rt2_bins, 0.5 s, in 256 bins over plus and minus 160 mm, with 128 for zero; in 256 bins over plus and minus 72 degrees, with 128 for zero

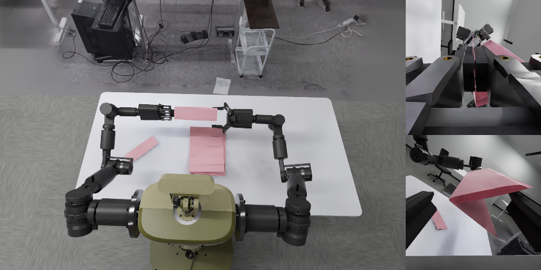R 497 -84 351, -1 100 2, 81 0 59, 76. L 517 81 344, 2 -100 0, 16 0 99, 1. Camera -142 -41 1379, 46 0 -89, 4 -100 2

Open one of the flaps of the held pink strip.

0 124 128 144 128 143 128 1 132 128 127 128 143 128 255
